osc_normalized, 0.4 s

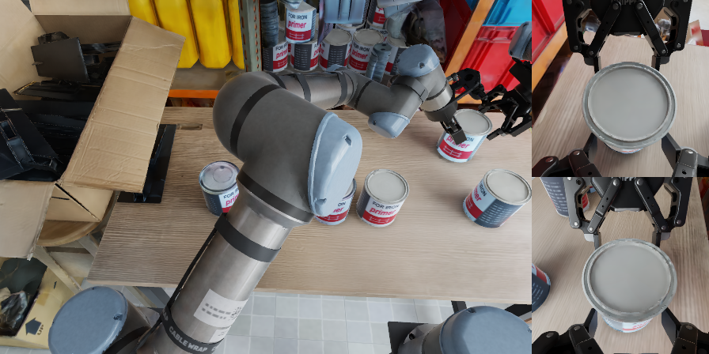R 579 -524 89, -14 60 -79, 98 21 -1, 76. L 561 -445 89, 13 -60 -79, -98 -21 0, 76. Camera -109 4 754, 60 6 -80, 6 -100 -3

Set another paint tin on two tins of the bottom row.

[-0.002, 0.001, 0.114, 0.000, 0.000, 0.000, -0.73, 0.001, -0.004, 0.114, 0.000, 0.000, 0.000, -0.74]
